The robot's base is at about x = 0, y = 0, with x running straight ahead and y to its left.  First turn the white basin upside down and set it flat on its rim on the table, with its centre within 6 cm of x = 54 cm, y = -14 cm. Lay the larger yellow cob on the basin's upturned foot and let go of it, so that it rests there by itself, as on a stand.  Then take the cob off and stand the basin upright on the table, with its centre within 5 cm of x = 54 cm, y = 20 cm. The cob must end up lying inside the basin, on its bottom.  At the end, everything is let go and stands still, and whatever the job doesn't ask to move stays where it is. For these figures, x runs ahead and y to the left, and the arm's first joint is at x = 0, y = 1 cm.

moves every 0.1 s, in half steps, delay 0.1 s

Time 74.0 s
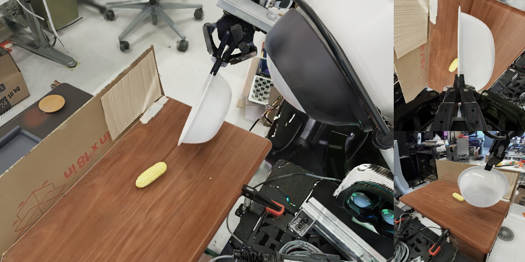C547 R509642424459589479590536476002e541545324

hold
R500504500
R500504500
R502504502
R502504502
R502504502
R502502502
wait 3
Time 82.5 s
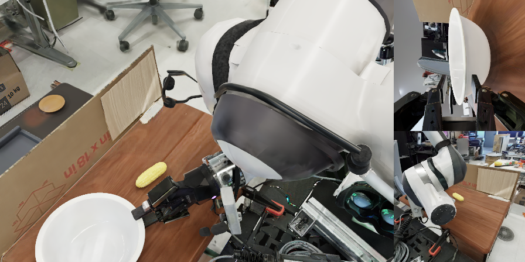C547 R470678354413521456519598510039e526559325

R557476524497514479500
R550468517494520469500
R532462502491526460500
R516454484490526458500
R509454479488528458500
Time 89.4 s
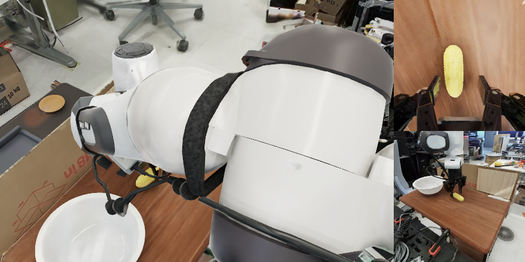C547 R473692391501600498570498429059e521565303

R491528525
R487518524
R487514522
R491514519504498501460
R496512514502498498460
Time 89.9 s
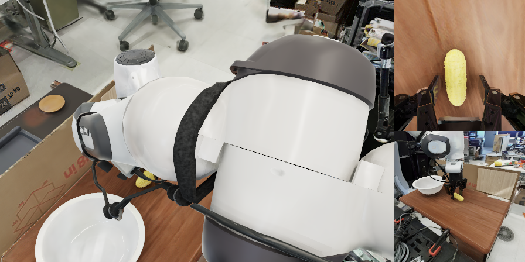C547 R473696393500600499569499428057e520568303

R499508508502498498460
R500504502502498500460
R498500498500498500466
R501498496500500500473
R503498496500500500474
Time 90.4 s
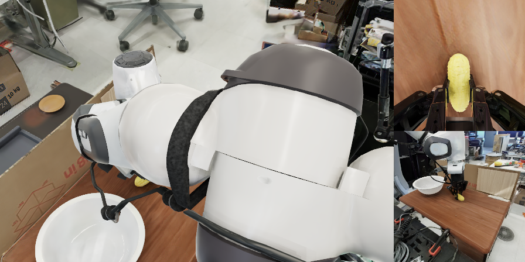C547 R472697394501600500570500429027e518570303

R503498496500500500474
R503498496
R503498496
R503498496
R503498496
R503464496
R503428496
R501388492
R504358482
R493360447492504499490e560428456
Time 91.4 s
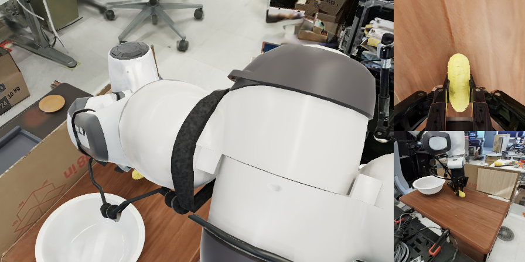C547 R471689396500600504571502430026e520568301

R483374417490504499490e564432446
R477416398492504499490
R476454392494504497490
R479480398495504495490
R483490405497506494490
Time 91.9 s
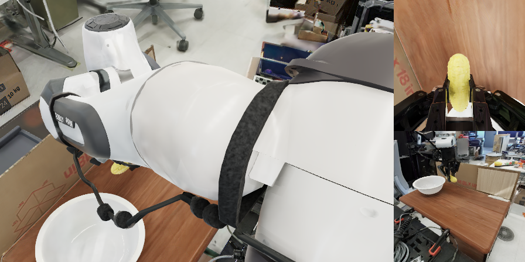C547 R463672382498600502571503430026e528560291

R482490413497506494490
R481488419497506494490
R479488418497504494490e518504458
R477488418497504494490e516508458
R475486420499504494490
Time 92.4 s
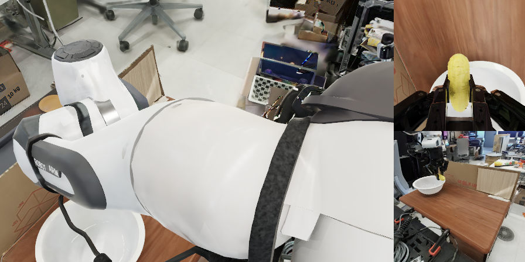C547 R456672365498600500571502430026e532560283

R468498421501506496490
R464508422501506496490
R465518429501506496490
R472546450501506496490
R480568469501506496490
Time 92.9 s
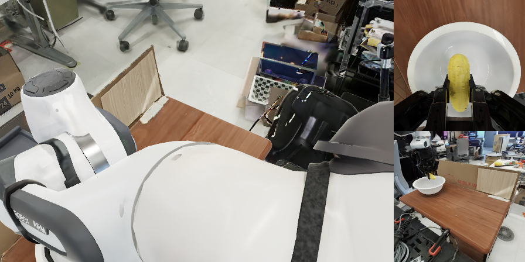C547 R451674349499600500571501430026e534561276

R487578488501506496490
R488562502
R488552511
R486542512
R485538510e476534501
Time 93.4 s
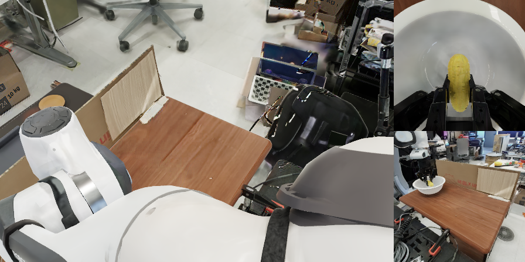C547 R450686345501600500570499429026e531568274

R485534508e478532501
R487530508
R487526508
R487522508
R487520508
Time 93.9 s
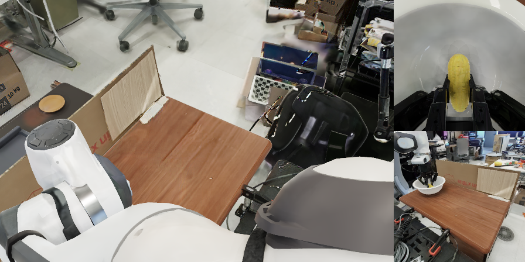C547 R450692345501600500570499428026e528572273

R487520508
R487518508
R487512508
R487506508
R487502508
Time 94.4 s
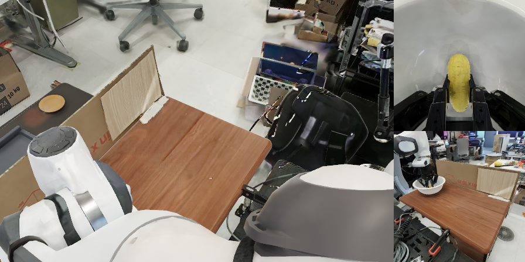C547 R450696345501600500570499428026e527574273

R487500506
R489500507
R493500505
hold
hold
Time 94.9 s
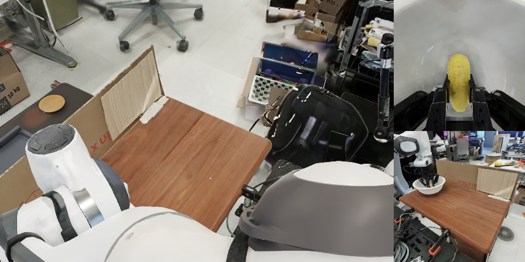C547 R448696346500600500570500428026e526575274

hold
R503502496
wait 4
R502498498500500500520
R502498498500500500520
R502498498500500500520
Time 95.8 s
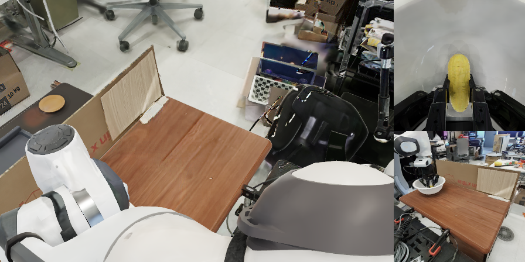C547 R448696346501600500570500428031e526575275

R502498498500500500511
hold
hold
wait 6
R502464502
R502430500
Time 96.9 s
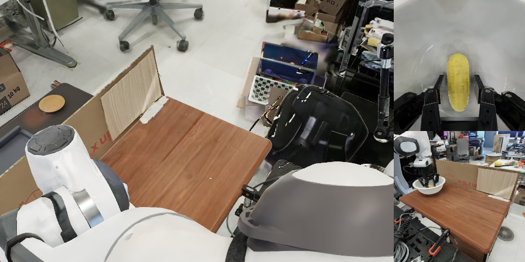C547 R448696346500600500570500428046e526574274

R504392499
R511368493
R533360496494500497519
R550362503492502497519
R575374514492502497539e568416507
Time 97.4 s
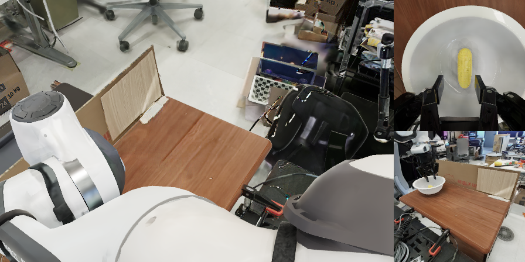C547 R448676349499600504571503429054e532568272

R590386520493504495529e570422505
R573426512493502495520
R548462501493500495510
R525490491495498495500
R515500490497496495500
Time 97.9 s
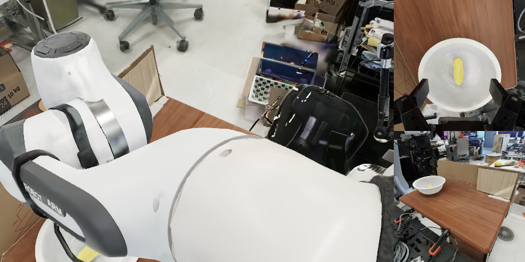C547 R458659353498600501569502428088e541558271

R509498493499496496500
R507496493499498496500
R505496495
R501496494
R501496496
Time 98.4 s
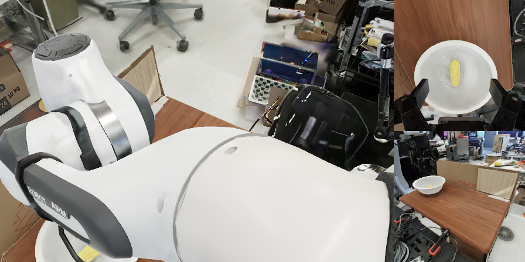C547 R460659352500600502570501429088e542557271

R499498496
hold
hold
hold
hold
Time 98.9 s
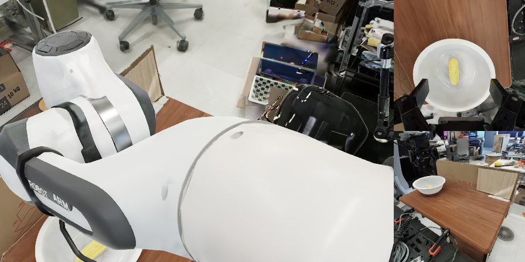C547 R460659351500600500570500428088e543556272

hold
hold
R499502504
R499502504
R499502504
R499502504
R497500504
R497500504
R497500504
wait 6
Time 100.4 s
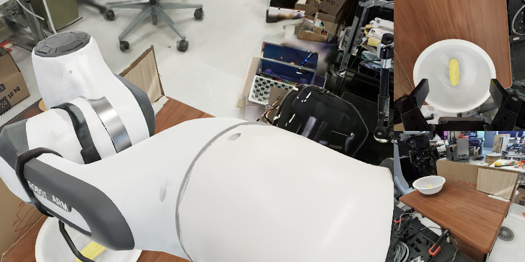C547 R460659352500600500570500428088e542556272

hold
hold
hold
hold
hold
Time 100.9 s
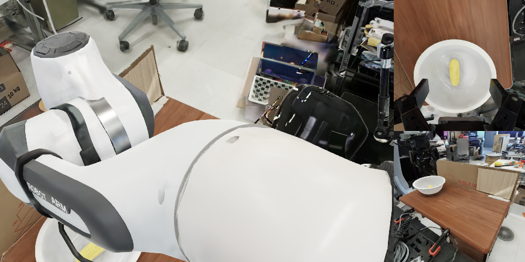C547 R460659352500600501570500428088e542557272

hold
hold
hold
hold
hold
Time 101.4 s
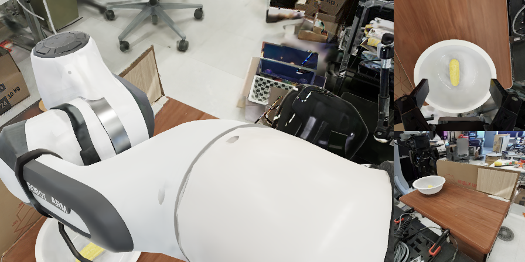C547 R460659352500600501570500428088e542557272

done
